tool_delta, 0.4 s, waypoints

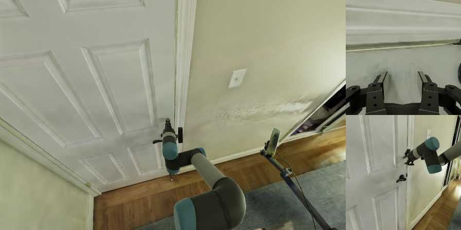R -30 860 614, -6 42 90, 3 91 -42, 40. Camera 1117, 0 78 62, 100 0 0

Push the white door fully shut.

R501495508500500500500
